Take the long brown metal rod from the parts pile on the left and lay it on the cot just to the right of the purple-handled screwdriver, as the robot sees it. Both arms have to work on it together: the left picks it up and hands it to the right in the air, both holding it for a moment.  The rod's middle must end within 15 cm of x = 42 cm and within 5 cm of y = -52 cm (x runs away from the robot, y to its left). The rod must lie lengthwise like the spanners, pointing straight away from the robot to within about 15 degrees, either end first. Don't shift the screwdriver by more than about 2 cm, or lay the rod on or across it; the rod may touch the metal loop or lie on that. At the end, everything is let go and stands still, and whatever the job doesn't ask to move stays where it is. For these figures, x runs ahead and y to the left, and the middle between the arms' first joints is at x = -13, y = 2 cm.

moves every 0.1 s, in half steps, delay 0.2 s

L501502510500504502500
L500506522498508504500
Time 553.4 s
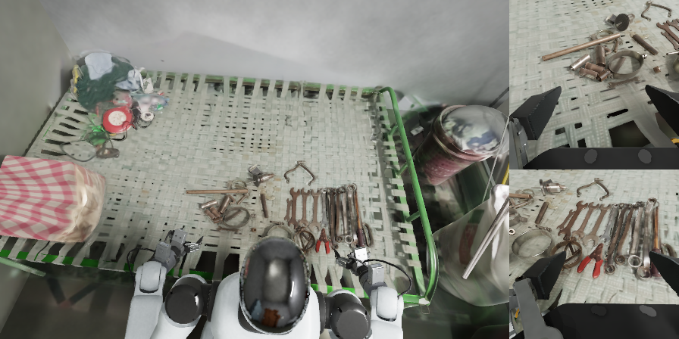C558 R603795344485559579598502518099e588749198 L442799360532559574593497462099e422752216

L499512544497518508500
L499518560497524512500e386498591
L494524581497532516500e367484622
L493532589495536518500
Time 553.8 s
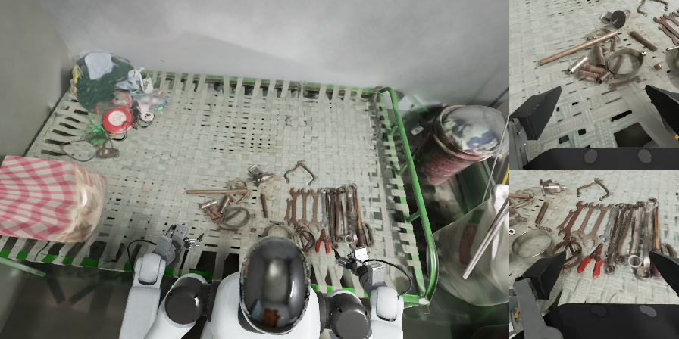C558 R603795344485559579598502518099e588749198 L442801368537562569588502452099e409753228

L487536595496536520494
L487540593496536520494
L485542593496536520486e416428667
L483544594496536520489e437420669
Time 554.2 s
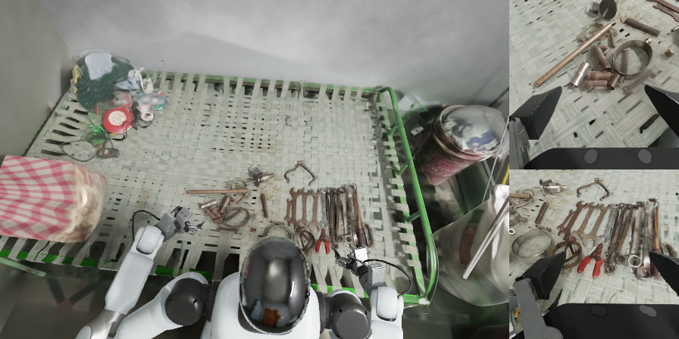C558 R603795344485559579598502518099e588749198 L442806384545568558573510432096e388749253

L479548592496536522483
L479550592496534520489
L485548595496536520484
L489546599495534518489
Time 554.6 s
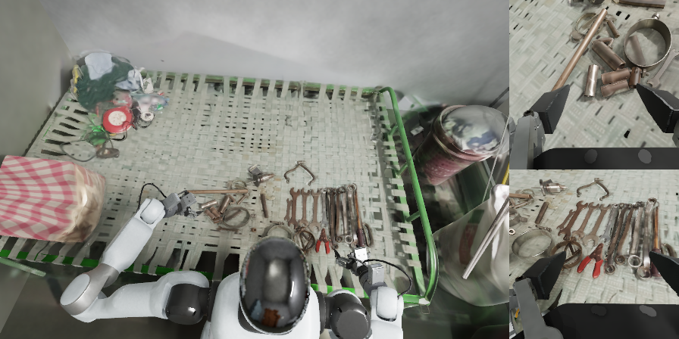C558 R603795344485559579598502518099e588749198 L441815401548577542549516414079e379741285

L493548595495534518483
L495552591495534518488
L500550576497530516491
L499546562497524514500
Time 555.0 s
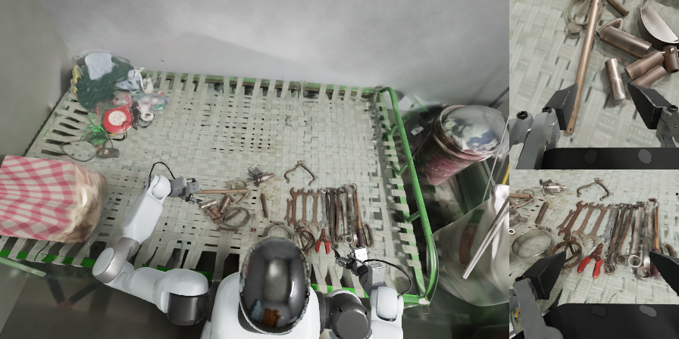C558 R603795344485559579598502518099e588749198 L441825419546584527521519404060e390753310

L499536538497516510500
L502524526496510506500
L497512510
L498502504
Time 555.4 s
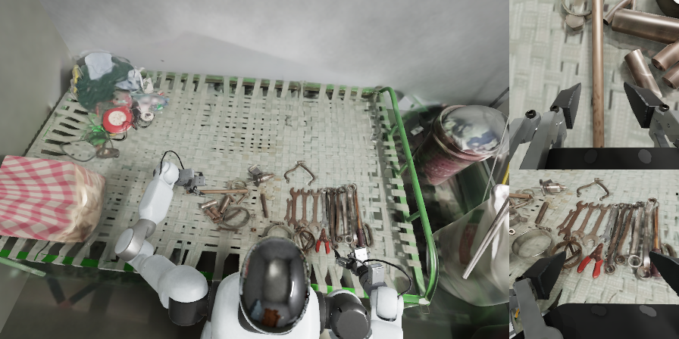C558 R603795344485559579598502518099e588749198 L443833429543589518503518402054e400756326

L496500500
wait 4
L506512504
L514526505
L525542508500498500493
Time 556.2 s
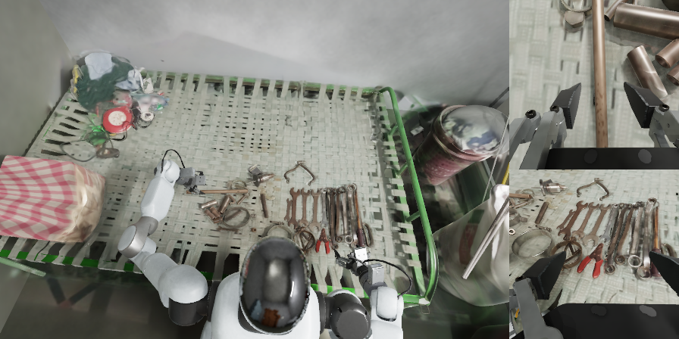C558 R603795344485559579598502518099e588749198 L443835431542589517502518402054e403756329

L527548508500498500493
L522546504500498500488
L518538503500500500492
L510528503500500500491
